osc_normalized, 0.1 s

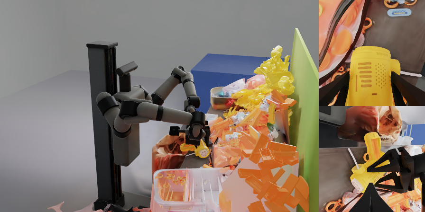R 435 -107 125, -30 68 -67, -13 67 73, 0. L 459 -7 52, 39 -56 -73, -83 -56 -1, 54. Base. Camera 871 -1564 847, -36 87 -34, 92 38 0

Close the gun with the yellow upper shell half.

[0.000, 0.000, 0.000, 0.000, 0.000, 0.000, 1.00, 0.007, -0.006, 0.013, -0.004, -0.003, 0.000, 0.66, 0.000, 0.000, 0.000]
